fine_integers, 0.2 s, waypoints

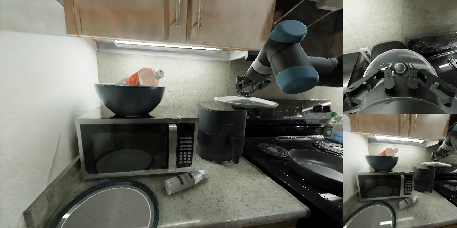R 616 -134 398, 69 -43 -59, -53 -84 0, 43. Camera 178 456 417, 88 -43 -22, -43 -90 3
61564,-13368,39793,24918,-7249,12735,4341

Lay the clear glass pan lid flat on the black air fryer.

72272,-14535,39399,25920,-5037,13559,344
